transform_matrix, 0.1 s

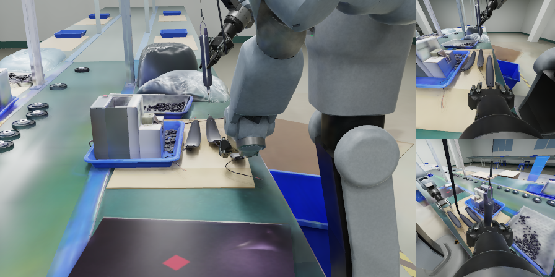R 329 -432 195, 56 53 -64, 65 -76 -5, 30. L 278 -48 31, -3 -82 -58, -100 3 0, 50. Camera 431 1089 480, -7 -94 -33, -100 7 -1
right matrix: 0.512 0.653 0.557 0.329 0.391 -0.755 0.526 -0.432 0.764 -0.051 -0.643 0.195; gripper: 0.030
left matrix: -0.018 -1.000 -0.026 0.278 -0.578 0.031 -0.816 -0.048 0.816 0.001 -0.578 0.031; gripper: 0.050

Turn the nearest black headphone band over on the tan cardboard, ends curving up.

right matrix: 0.512 0.652 0.559 0.329 0.391 -0.756 0.525 -0.432 0.765 -0.050 -0.642 0.195; gripper: 0.000
left matrix: -0.022 -0.999 -0.032 0.271 -0.703 0.038 -0.711 -0.024 0.711 0.007 -0.703 0.053; gripper: 0.052
